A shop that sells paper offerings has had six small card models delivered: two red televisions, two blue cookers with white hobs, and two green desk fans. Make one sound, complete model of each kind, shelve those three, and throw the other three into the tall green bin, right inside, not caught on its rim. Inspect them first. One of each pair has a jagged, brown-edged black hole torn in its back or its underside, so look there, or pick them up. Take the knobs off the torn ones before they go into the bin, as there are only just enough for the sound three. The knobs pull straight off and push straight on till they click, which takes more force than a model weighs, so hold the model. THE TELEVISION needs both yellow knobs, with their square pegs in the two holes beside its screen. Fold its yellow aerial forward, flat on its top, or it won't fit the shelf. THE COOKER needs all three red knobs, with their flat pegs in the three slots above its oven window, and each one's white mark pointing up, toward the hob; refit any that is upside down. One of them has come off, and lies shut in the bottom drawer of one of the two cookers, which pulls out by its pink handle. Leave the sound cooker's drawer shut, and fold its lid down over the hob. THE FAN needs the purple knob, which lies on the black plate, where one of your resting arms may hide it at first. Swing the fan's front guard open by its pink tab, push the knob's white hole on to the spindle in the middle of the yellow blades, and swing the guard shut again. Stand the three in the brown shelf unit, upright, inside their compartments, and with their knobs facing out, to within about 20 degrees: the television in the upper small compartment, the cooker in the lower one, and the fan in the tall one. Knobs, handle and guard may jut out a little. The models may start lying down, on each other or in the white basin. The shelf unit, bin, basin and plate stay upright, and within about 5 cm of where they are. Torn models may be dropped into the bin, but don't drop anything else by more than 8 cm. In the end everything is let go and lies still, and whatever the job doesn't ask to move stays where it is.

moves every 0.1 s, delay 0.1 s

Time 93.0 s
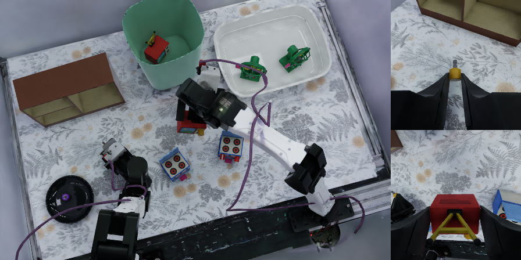C576 R506804338476589539596527499076 L436835316434527570574503568017

L500498500
L500498500
L500498501
L500498501
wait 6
L513483491500507502490
L527468481500514504490
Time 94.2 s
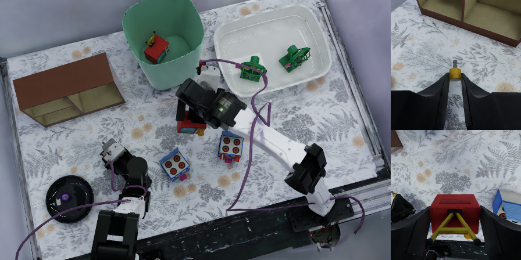C576 R506804338476589539596527499076 L436834316434526570574503568017

L541454473499520506490
L551452473496524508490
L553463475490524510490
L553477475484523512490
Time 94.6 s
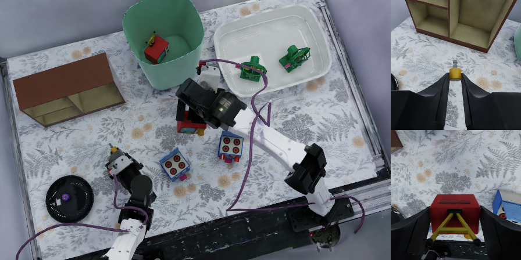C576 R506804338476589539596527499076 L446814310446515583583496555017

L554486477480521514490
L555482481480519515490
L551484487483516514490
L546490489484514513490
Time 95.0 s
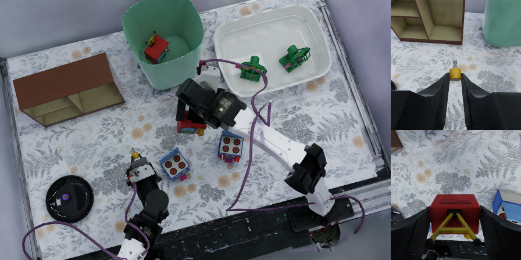C576 R506804338476589539596527499076 L467801303467518593595506532017

L541498491485512513490
L526504494487507511490
L530507498489507510490
L534509501490507508490
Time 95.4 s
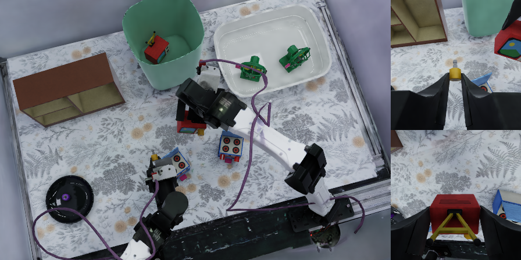C576 R506804338476589539596527499076 L477799301476523594597514522017

L544508504490509508490
L536504503492507505490
L534507505493507505490
L535511506493507505490
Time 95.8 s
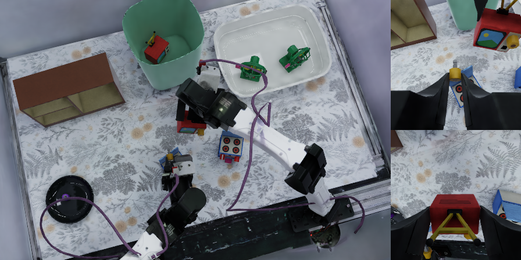C576 R506804338476589539596527499076 L488800302482528594597521512017

L544514509492508506490
L537512506493507505490
L535514506493507504490
L531515506493507503490
